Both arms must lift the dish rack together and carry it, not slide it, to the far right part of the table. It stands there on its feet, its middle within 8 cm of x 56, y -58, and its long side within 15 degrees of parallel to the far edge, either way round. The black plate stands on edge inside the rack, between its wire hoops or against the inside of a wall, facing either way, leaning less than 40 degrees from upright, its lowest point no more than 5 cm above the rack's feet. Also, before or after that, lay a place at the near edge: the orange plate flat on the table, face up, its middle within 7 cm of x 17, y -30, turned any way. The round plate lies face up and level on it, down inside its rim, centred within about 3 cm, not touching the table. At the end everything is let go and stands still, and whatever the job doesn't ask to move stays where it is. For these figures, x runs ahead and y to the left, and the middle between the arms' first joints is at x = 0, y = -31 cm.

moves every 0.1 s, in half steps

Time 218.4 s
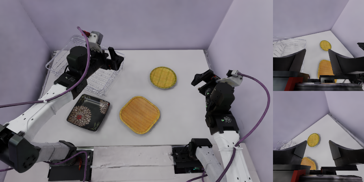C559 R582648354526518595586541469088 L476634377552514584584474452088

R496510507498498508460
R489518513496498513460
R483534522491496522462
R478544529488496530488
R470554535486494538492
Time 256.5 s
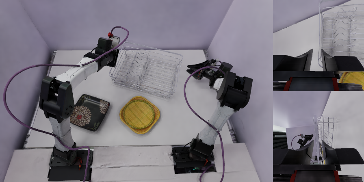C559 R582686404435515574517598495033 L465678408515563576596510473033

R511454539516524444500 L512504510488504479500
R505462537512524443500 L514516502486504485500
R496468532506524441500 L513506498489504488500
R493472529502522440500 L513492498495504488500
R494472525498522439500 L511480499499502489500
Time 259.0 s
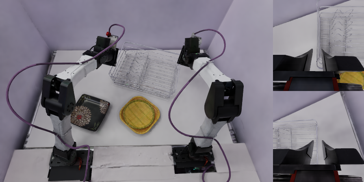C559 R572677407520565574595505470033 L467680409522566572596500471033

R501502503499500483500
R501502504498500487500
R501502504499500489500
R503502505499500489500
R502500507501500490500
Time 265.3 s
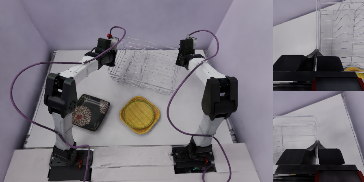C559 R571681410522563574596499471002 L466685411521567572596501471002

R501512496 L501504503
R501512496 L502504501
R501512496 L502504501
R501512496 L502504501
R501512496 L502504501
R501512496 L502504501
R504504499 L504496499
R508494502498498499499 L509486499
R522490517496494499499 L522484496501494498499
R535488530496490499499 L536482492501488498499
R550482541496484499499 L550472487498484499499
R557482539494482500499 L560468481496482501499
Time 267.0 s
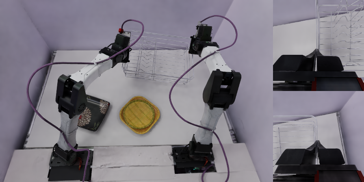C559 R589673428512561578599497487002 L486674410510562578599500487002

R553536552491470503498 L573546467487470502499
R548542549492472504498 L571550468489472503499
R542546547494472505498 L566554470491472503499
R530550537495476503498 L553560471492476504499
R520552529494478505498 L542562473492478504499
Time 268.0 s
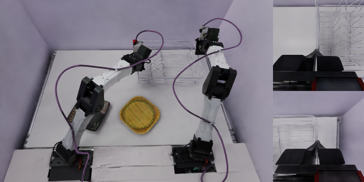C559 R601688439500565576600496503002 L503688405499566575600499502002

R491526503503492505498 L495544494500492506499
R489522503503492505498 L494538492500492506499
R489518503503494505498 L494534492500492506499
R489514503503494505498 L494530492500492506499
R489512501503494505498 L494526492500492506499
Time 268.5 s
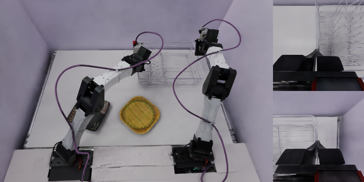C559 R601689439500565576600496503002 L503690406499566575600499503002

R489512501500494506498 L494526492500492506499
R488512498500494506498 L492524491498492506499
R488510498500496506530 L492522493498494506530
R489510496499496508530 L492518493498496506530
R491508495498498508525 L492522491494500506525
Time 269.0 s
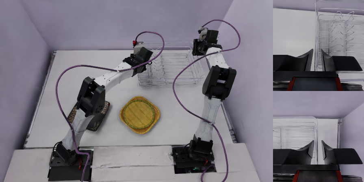C559 R600690441498562578600496506030 L505688408497560580600495507030

R495510490494500506500 L482536478485504514500
R498510487492502504500 L479542474481504515500
R500510487492504504500 L479542474481504515500
R502510488492504504500 L478540476481504515500
R502496488493504502500 L481520479484504512500
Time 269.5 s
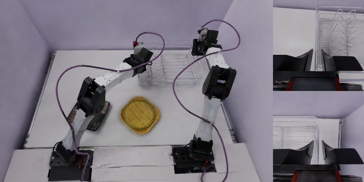C559 R600690441496563578600497508031 L504689407496561579600497508030

R501478490495502503500 L486498485487504508500
R503454490 L492472487492504506500
R504430495 L499446491495504503500
R506418494 L503434490
R506420487 L504434487
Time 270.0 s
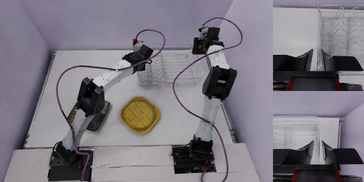C559 R599686439495566575600499508031 L502684404494565576600501507030

R507438485 L502462486
R506446489 L502476486
R507448498507502498500 L507478492
R506452502507502498500 L510476495
R505456504507502498500 L511474497
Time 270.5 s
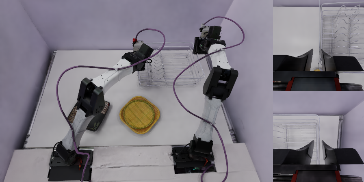C559 R599684436495567574600499507031 L501684403492567574600503507030

R507454504509502499500 L511474499504502495500
R507462504509502499500 L511476499504502495500
R506472502507502498500 L506484500
R504482501 L504486499
R501494503 L502488501
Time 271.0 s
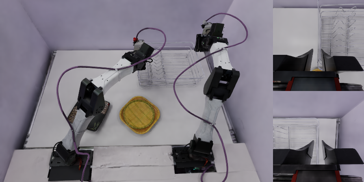C559 R600678437496564576600498507031 L502682402494566575600502506030

R501504503 L502488501
R501508503 L500490500
R501508503 L500492500
R501508503 L498494499
R501508503 L498496499
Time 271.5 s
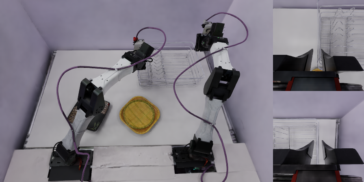C559 R600677437496564577600498507031 L502681403494566575600501506030

R502510501 L498496499
R500512500
R498512499
R499512497 L500506500
R498508499 L500508500
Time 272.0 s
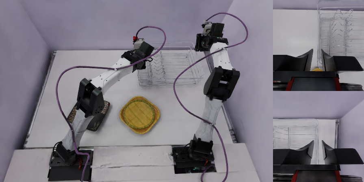C559 R600678437497564577600498506031 L502680403495565576600501506030

R498508499 L500508500
R498504499 L500508500
R498504499 L500508500
R498504499 L500508500
R498504499 L500508500
R498504499 L500508500
R498504499 L500506500
R498504499 L500506500
R498504499 L500506500
R500504500 L500506500
R498504499 L500506500
R491494495497500503507 L490496499499502504500
R482484490497500503507 L480488496498504506500
R468472482496500507505 L465474491495508509500
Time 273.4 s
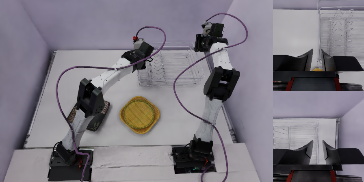C559 R600679436496565576600499506037 L502680402495566575600502505030

R458458474497498510500 L449462488494512513500
R442448463494498511500 L432444483493516517500
R427436454494498513500 L416436482491518520500
R412438445491496516500 L404440478490520524500
R410450440488498517500 L403452474488522525500
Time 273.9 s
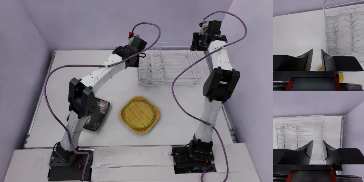C559 R590673431492567574600505506037 L491672399495568573599511497030

R414466435484498516500 L403466467483526528500
R417480432482498517500 L408470467483528526500
R417484432480500517500 L408472467483530526500
R417482432481500515500 L406474464484530524500
R417482432483500515500 L408472465486530525500
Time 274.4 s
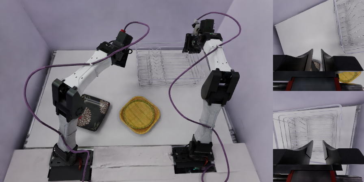C559 R577671423486573567599514506037 L476667395495573568596523483030

R417482430483502514500 L409472463486532523500
R422484429483502514500 L411474463486532523500
R424484430484504512500 L411478462486534523500
R426488430484504512500 L411480463488534524500
R426492428484504510500 L411484462488534524500
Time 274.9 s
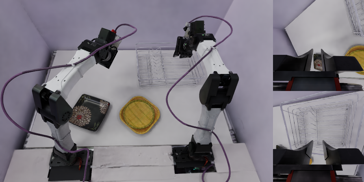C559 R561670412480577560597522505037 L459661389496577564588533466030

R427492431484506510500 L413484462490534524500
R427494431484506510500 L416484461490532524500
R429494433486506510500 L416486461492532525500
R429496432486506510500 L416488461492532527500
R432498430487506508500 L414490460491530529500
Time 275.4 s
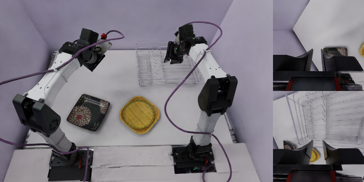C559 R545670400475581553596529501037 L440657382494579562575544451030

R431496432487508508500 L415488463491530529500
R431498434489508509500 L422492463491528529500
R432500437489508509500 L425494464491528529500
R434504437489508509500 L437498467492526527500
R435502442493508510500 L448498473491524522500
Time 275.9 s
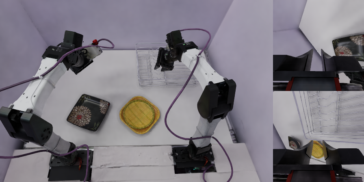C559 R531672388472584547594534497037 L426654375489579561560554441030

R432502443493508510500 L460502479492518518500
R431502445496506511500 L469504484491516514500
R430500451496506513500 L481508488493512510500
R430504451498508514500 L487510489494508506500
R431504453498508514500 L492510491495504503500
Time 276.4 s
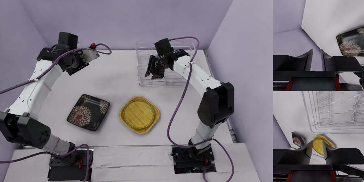C559 R518675377468585542592539494037 L422653374487579560552557436030

R431508453498508514500 L494510494
R430508455498508514500 L495506496
R430508457499508516500 L495506496
R430510455499508516500 L497506495
R428510454499508516500 L499506496
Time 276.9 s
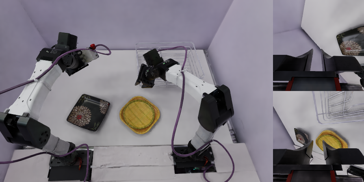C559 R505680366462584539589545490037 L421653373487579560551557436030

R428508456499508516500 L501506496
R427508458498506518500
R430510457498506518500
R432510456498506518500
R428508454498506520500
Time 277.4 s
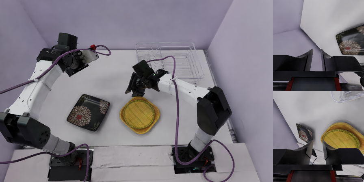C559 R490685354455582535584552486037 L421654373488580559551556434030

R428506454498506520500
R428506454498506520500
R428510454497506522500
R429514452495504522500
R430516451493504521500
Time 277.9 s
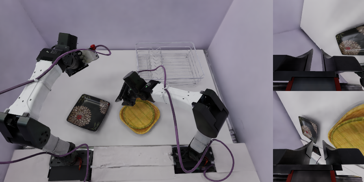C559 R477688343446578533578561484037 L421654373488580559551556435030

R430518451493504521500
R432522451491502520500
R452526466494502513500
R458526472493504510500
R464522476493502510500
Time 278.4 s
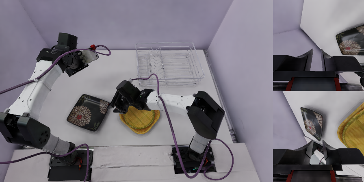C559 R467690335438573530571568481037 L421654373488580559551556435030

R465522472493502510500
R474524477494500506500
R478524478494500505500
R480520483
R481520481497498503500
